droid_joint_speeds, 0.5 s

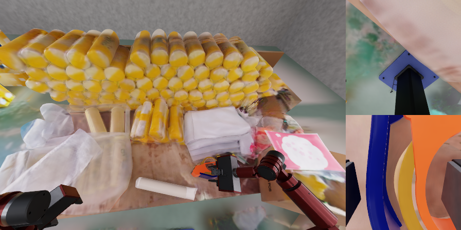R joints 151 -84 41 50 -122 76 -50, 491 -194 54, 17 38 -91, 97 -20 11, 53. L joints -117 -104 93 -111 16 139 -41, 378 432 121, 0 -1 -100, 68 -73 1, 78. Camera 361 65 740, 61 -9 -79, -6 -100 6

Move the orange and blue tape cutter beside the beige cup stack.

[0.00, 0.00, 0.00, 0.00, 0.00, 0.00, 0.01, 0.79, 0.00, 0.00, 0.00, 0.00, 0.00, 0.00, 0.00, 0.01]
